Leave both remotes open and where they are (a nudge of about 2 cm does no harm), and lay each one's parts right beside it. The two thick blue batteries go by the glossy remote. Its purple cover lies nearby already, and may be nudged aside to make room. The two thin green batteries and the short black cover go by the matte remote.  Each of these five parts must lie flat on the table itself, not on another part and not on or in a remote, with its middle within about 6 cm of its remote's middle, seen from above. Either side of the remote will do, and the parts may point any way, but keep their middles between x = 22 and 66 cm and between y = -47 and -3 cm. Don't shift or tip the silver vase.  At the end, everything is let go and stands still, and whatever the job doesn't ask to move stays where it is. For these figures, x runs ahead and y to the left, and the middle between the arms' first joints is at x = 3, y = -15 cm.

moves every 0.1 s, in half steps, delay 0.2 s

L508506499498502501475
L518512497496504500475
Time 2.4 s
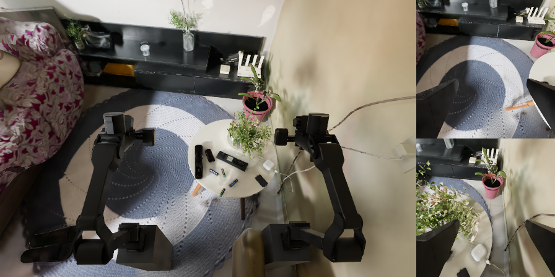C556 R587674377498565576600500502086 L432675372498565576600501501087

L538526494489508500490
L553534493487510501509
L572548487483514500500
L582556486479516502500
L597564484475520503500
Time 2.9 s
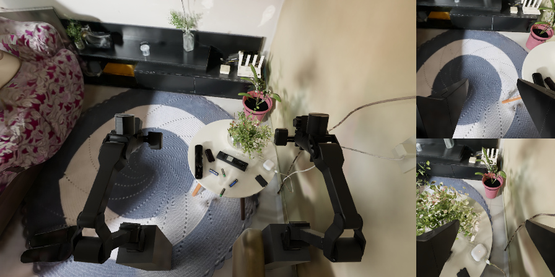C556 R587674377498565576600500502086 L441680371503570571600501495061

L603570484474522504500
L609576482472522504500
L615578482470524505500
L617574481471524507500
L617574481473524508500
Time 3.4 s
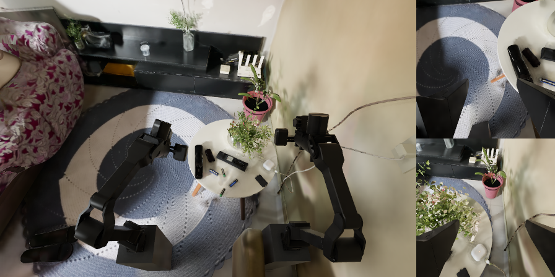C556 R587674377498565576600500502086 L466698366512585552597500477061

L613574482474522510500
L609570484476522509500
L599562484478520509500
L590560485478520510500
L577550488482516509500
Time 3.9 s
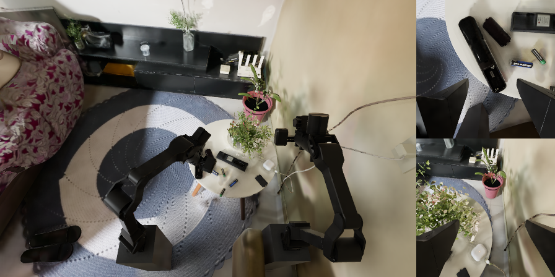C556 R587674377498565576600500502086 L494716361512595528591501458061

L565540490486512508500
L544528492491510505500
L530518495494506502500
L513508499
L504502500
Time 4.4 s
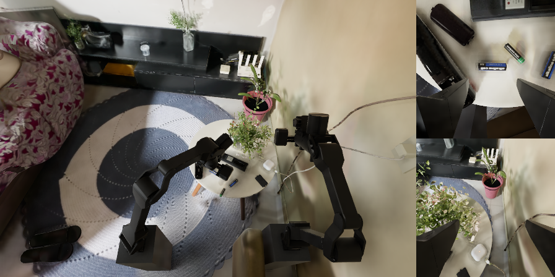C556 R587674377498565576600500502086 L510727358508599514585500448061

hold
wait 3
L502514506500502500500
L504530511
L505544513500504500500
L505548513
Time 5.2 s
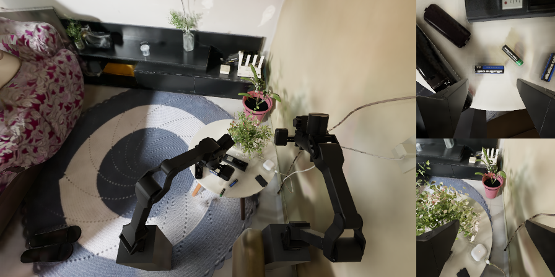C556 R587674377498565576600500502086 L511730359509599513585500447061

L503542507
L501532502
L500518500
L502510499
L503504501500500500482
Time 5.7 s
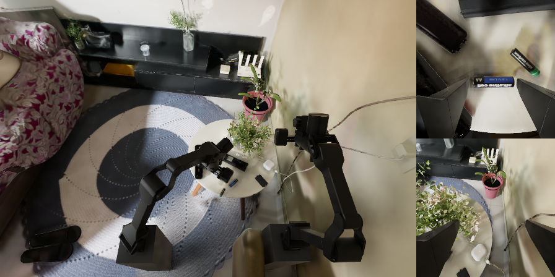C556 R587674377498565576600500502086 L511740360509599513584500446061

L501502502500500500482
L500500500500500500493
L499502498500500500495
L491482505501506502495
L487462511501512502495
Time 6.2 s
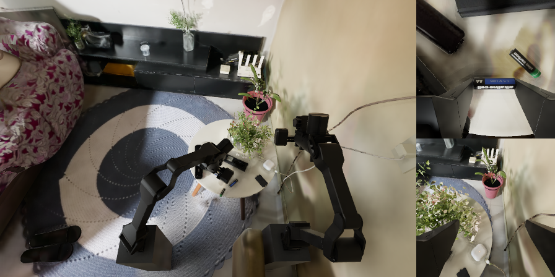C556 R587674377498565576600500502086 L511740360509599513584499446048

L452434538504546500505
L418416559506578500500
L395424583509600496500
L389442585507608497500
L411498568506588498500
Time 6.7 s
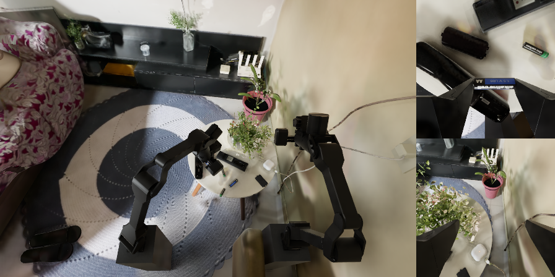C556 R587674377498565576600500502086 L500727370515598510558500419048

L435546553504566499500
L471546524500532500500
L493514509499512498500
L503494501
hold
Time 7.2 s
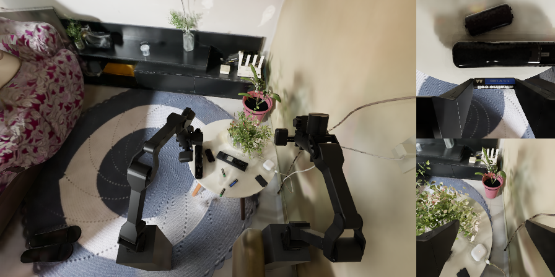C556 R587674377498565576600500502086 L483730383522598500504499400048

hold
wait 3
L500514500
L502530499
L500544500503500501500
L498546501
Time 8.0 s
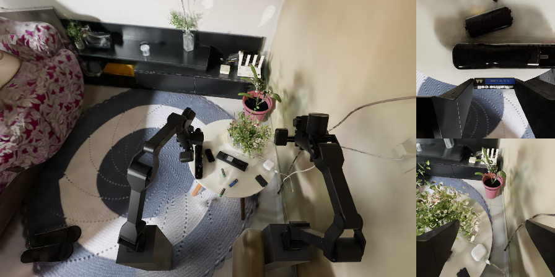C556 R587674377498565576600500502086 L483731383523597500504499400048

L500540500
L503530501
L500520500
L498512501
L498506501500500500514
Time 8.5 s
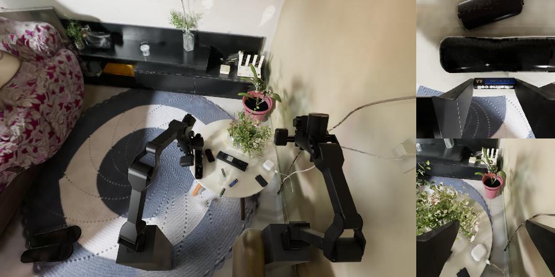C556 R587674377498565576600500502086 L483740383522598501504501400048

L500502500499500498507
L502504499
L500504496498500501495
hold
hold
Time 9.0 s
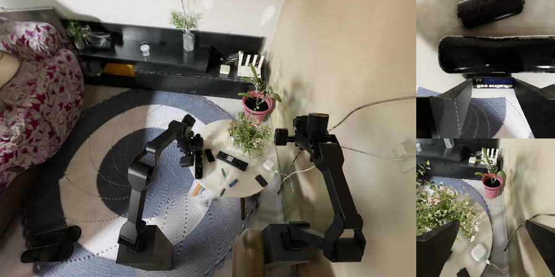C556 R587674377498565576600500502086 L483740383523597502504501400052

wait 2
L499486498
L499470498
L500446500
L500430500
L514434492504494499474
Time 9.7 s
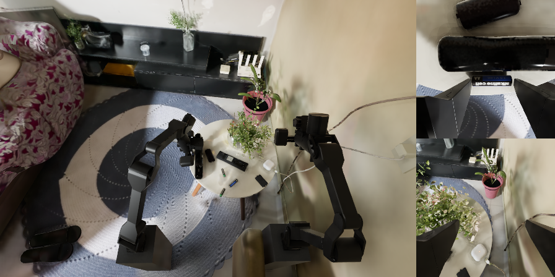C556 R587674377498565576600500502086 L483736382522598500504499400054

L529450480501488497474
L560472460500476496486
L583486443500468496508
L606494423500460494500
L614496418500454494500
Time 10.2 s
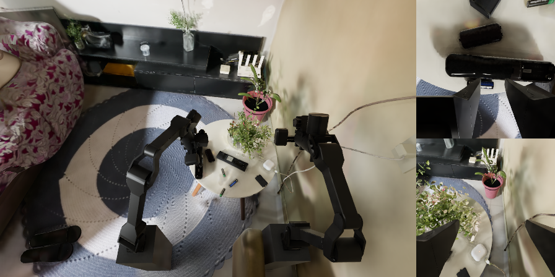C556 R587674377498565576600500502086 L494726375523597504518500402029

L619502414500452494500
L622502415500452494500
L608512424500454494500
L598514431500460494500
L569514452500472496500
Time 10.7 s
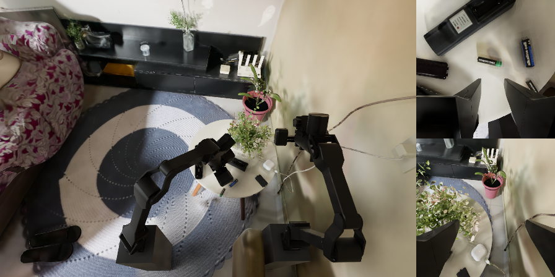C556 R587674377498565576600500502086 L520727355521597512552499414028

L548510469501480497500
L524502489501490497500
L508498499
L503496501
L501496502
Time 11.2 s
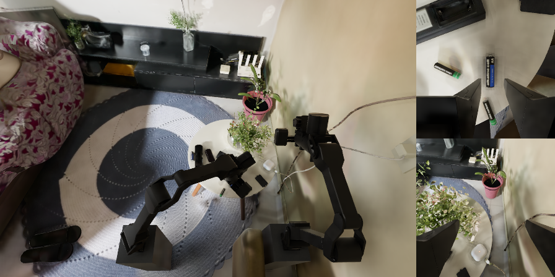C556 R587674377498565576600500502086 L533731346519597518567500426028

L503494501
L503494501
L503494501
hold
hold
hold
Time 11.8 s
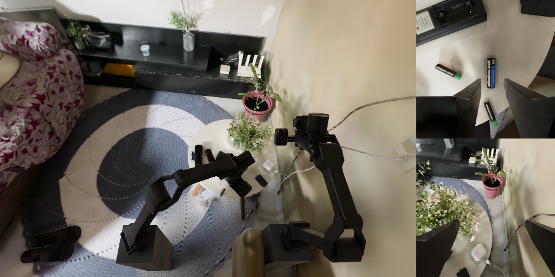C556 R587674377498565576600500502086 L533731346520596518567500426028

hold
L500512500
L501522502
L501534502
L501538502
L502532499
L500526500
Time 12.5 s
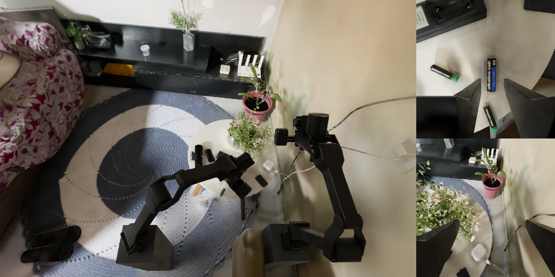C556 R587674377498565576600500502086 L533735346520596518567500426028

L501516502
L500510500
L497506499501500502480
L498504501501500502480
L500504500498500501493
